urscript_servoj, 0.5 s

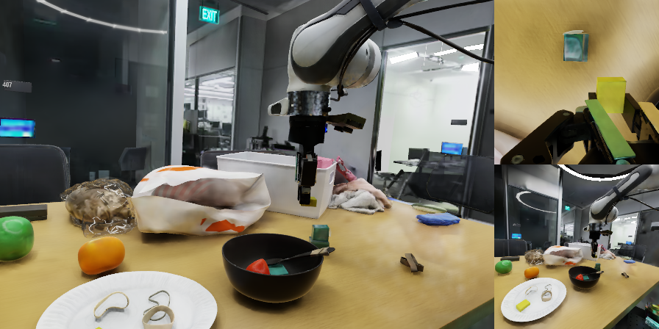R joints -1 -20 -12 -141 -8 121 -46, 409 -110 133, -4 -1 -100, -60 80 1, 26. Camera 97 478 279, 62 -77 -13, -77 -63 6
servoj([-0.0211, -0.3484, -0.2174, -2.4648, -0.1326, 2.1181, -0.8015])
rq_move(176)

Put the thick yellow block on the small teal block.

servoj([-0.0692, -0.3334, -0.3048, -2.5160, -0.1400, 2.2180, -0.8864])
rq_move(255)
